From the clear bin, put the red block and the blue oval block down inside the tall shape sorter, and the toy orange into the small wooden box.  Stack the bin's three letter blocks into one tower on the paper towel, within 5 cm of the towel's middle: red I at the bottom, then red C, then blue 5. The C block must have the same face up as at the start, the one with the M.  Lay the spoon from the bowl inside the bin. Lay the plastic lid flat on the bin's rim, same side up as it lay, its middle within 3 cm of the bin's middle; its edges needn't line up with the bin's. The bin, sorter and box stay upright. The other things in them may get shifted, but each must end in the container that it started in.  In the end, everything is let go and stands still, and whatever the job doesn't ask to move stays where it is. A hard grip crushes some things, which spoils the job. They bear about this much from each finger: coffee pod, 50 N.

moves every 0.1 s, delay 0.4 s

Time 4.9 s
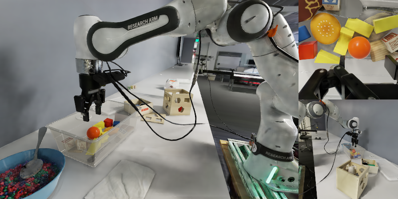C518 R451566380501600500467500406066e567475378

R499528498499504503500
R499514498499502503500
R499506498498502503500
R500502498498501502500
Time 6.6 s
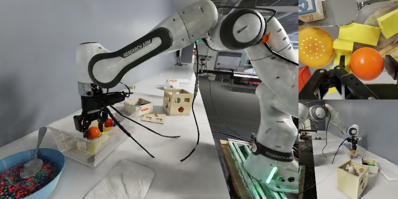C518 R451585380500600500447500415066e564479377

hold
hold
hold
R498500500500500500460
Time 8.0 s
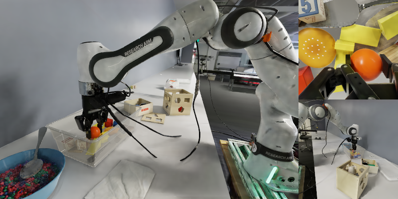C518 R451584380500600500448500415050e564479377

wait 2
R499490500
R499481500
R501459504
R506439508500501499490
R514429521
R520426534
R529438553500502498490
R536451566
R542470577499502498490
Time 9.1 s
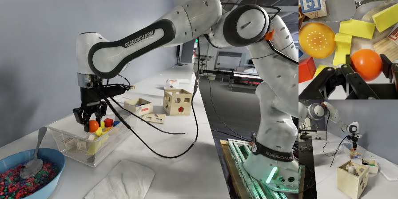C518 R450574381499600500447499415050e566476377

R548485582499502498490
R551495584499502498490
R551499582499502498490
R549500581498502499490
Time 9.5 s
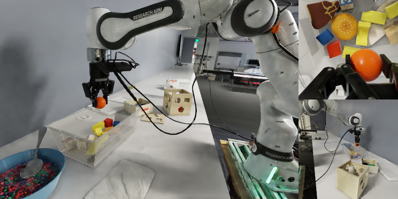C518 R454555396498600501446500416050e573469381

R546500580
R544502580499502500490
R543506580
R540517575499502501490
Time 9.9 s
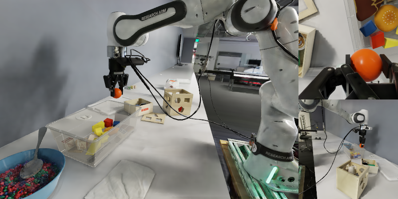C518 R467552424500600501444501417050e579465388

R536528570
R527544555
R519557543500501500490
R509559525
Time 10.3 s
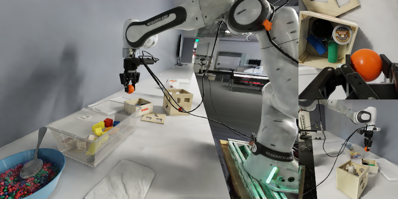C518 R479552450501600501442501418050e583464394

R503556512
R499541504
R499528501
R499514500
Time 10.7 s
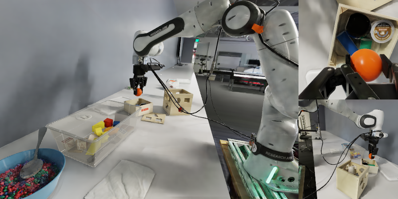C518 R489563468500600500441500419050e583466400

R499506499
R499502499
R500502499
R500502499
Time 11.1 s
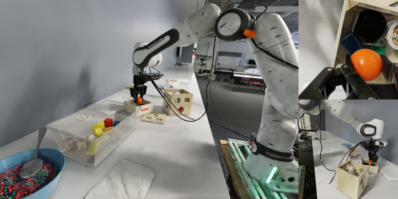C518 R489576470501600500441501419050e579470402

R501502499
hold
hold
hold
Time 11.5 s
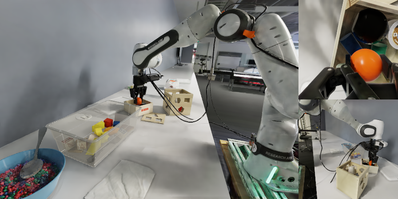C518 R489577470500600500441500419050e579470403

hold
hold
hold
hold
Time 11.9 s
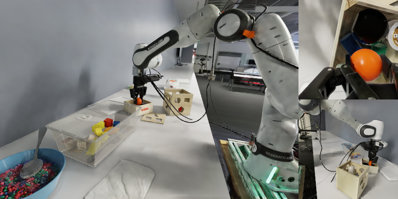C518 R489577470500600500441500419050e579470403

hold
R500499499500500500514
R500499500500500500512
R500499500500500500512
R501499500500500500506
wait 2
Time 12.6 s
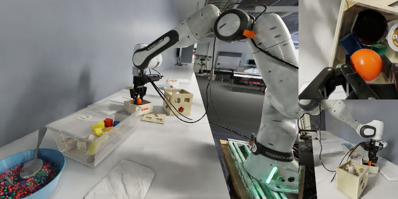C518 R489577470500600500441500419053e579470403

hold
hold
hold
hold
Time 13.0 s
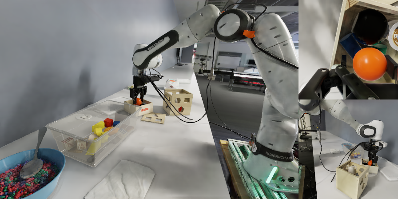C518 R489577470500600500441500419062e579470403

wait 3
R499492500
R499483501
R498465498
R497450494500498499500
R491442479501496498500
R484440466502494497500
R476450448504491495500
R470461436505490494500
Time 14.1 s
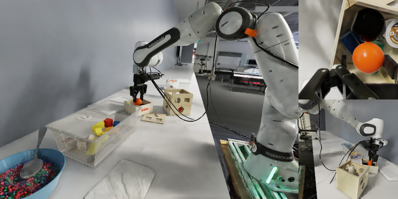C518 R488572470499600500441500419062e581468402

R466475429506491494500
R464484427507491494500
R464492429507492494500
R464496431507493494500
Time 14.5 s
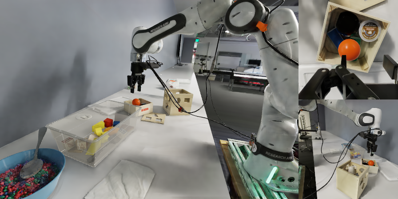C518 R483556459498600500448499415062e584463397

R464504434506495495500
R463512438506496495500
R467527450505499496500
R470538462504501496500
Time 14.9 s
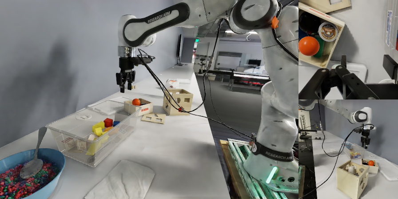C518 R473550434500600504459504409062e583462389

R478544480504502497500
R481544494504503498500
R485536504504503499500
R488527507504503500500
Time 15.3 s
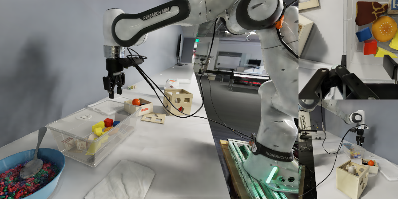C518 R464553412502600506465507407062e579464384

R490515507504502500500
R492507507504502500500
R493503507504502500500
R493502507504502500500
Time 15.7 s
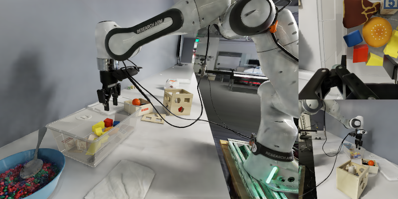C518 R462565407504600506465507407062e574468383

R494502507504502500500
R494503505503502500500
R494503503
R495503502
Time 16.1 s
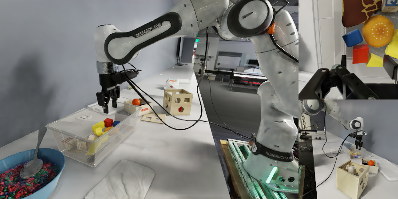C518 R461567407504600507465508407062e573470383

R497502501
hold
hold
hold
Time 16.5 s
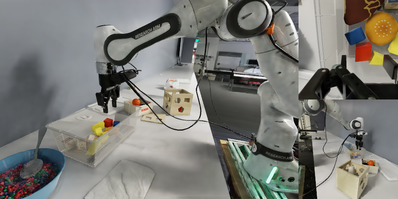C518 R460567409503600509463510407062e572470383

R502499500
R502499500
R502499499
R502499499
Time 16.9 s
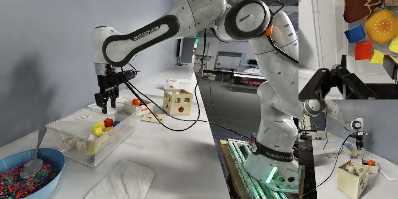C518 R459568409504599510463510408062e571471383

R502499499
R502499499
R502499499
R502499499
R502499499
R502499499
R502499499
R502499499
R502499499
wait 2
R503504498500498499481
R505508498500496499481
R505522498499492499484
R504534499499489499494
R501539500499491500500
R498540501500494501500
R495534502500496501500
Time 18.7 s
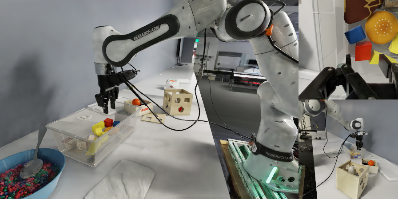C518 R460568408504599510464511407046e571471383

R494527502500497502500
R494517502500497502500
R494511502500498503500
R494507502500498503500
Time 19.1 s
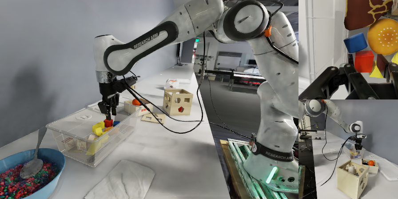C518 R462577408506599509470511405043e570472383

R495506503500498502500
R495506502
R495506502
R496506502
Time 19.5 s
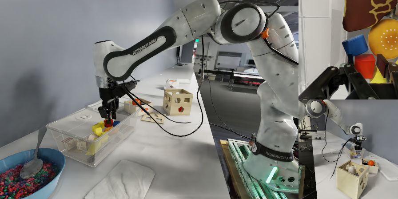C518 R462581408506599509471511405043e569474383

R497506503
R499504502
R499502502
hold
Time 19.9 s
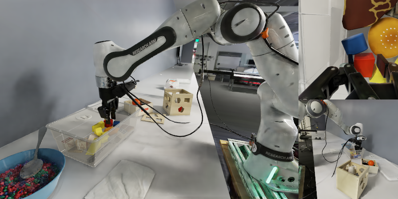C518 R461581408505599509472510405043e569474383

hold
hold
hold
hold
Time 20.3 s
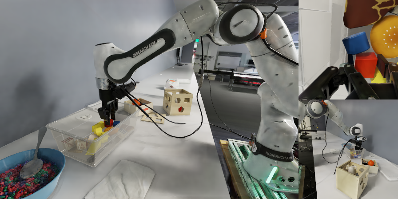C518 R460583408505599509473510404043e568475384

hold
R500499500500500500460
R500499500500500500460
R500499500500500500461
R500499500500500500465
R500499500500500500466
R500499500500500500466
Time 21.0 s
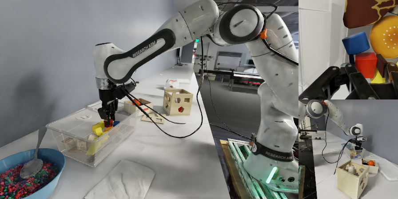C518 R460583408505599509473510404038e568475384

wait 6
R500489500
R501480500
R503457501500496499490
R508438503500492497490
R518424509500487495490
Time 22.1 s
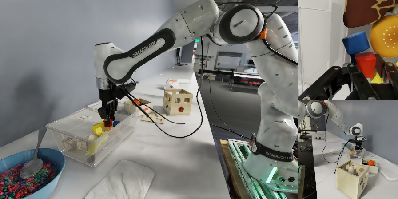C518 R460582408504599509473510404035e568474384

R526417515500484494490
R540426525500482494490
R550437533500480493490
R563456542500477492490
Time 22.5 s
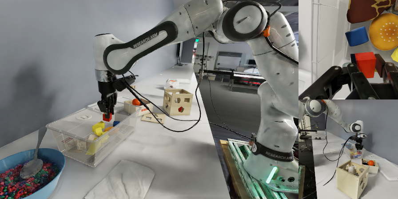C518 R460571409504599510477510403035e571471383

R575471548500475491490
R583486551500472491490
R589493552500471491490
R591497552499470491490
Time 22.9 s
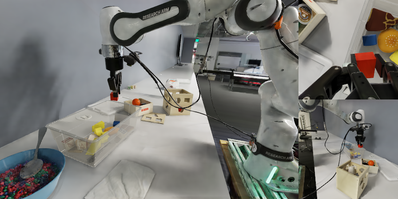C518 R468548417506599512496512401035e580463384

R589498551499469492490
R586498551499469493490
R585498550500469493490
R583498550500469494490
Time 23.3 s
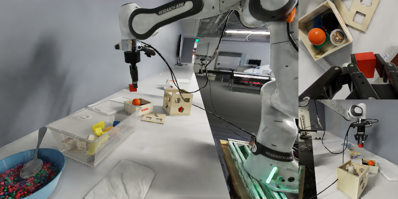C518 R489541435512598515524512404035e593456386

R582498550500470495490
R581500550499472495490
R581501550499473496490
R575506546499477496490
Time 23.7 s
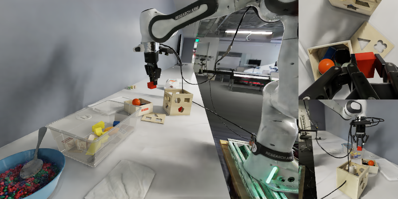C518 R513539454517597519553507416035e607450386

R568510542500480497490
R553518531500484498490
R540524523500487499490
R524525512500491500490
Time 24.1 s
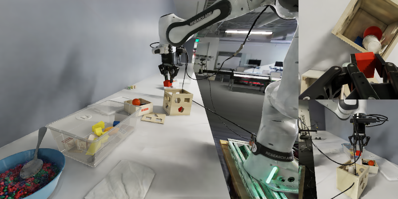C518 R537538472518596523575502434035e618447385

R512523505500494501490
R504516500500496501490
R501509499500497502490
R500505500
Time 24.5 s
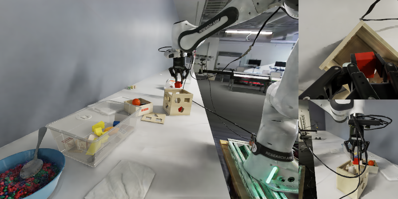C518 R554542484518595526584499446035e624447385

R500503501
R501502501
R501503501
R501502500
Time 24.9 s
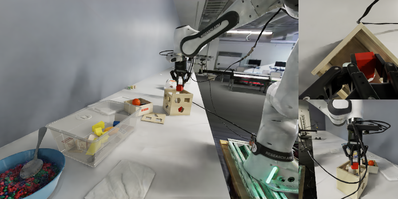C518 R556547484517595526586499449035e625447385

R501501499
hold
R500499498
hold
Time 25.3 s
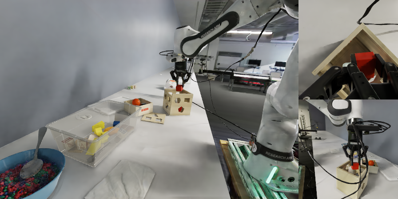C518 R556547485516595527587499450035e625447385

hold
hold
hold
hold
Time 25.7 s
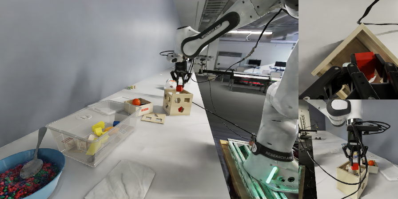C518 R556547485515595527587500450035e625447385

hold
R498510501
R497520502
R497538502
R497553503
R498558504
R499558504500503498490
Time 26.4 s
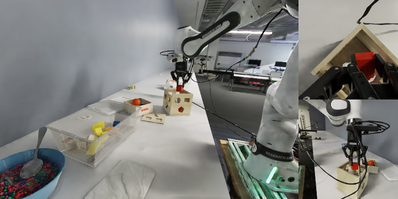C518 R556548484515595527587500450035e625447385

R499551505501503498490
R499545506501503499490
R499535507502502499490
R500527507502502499490
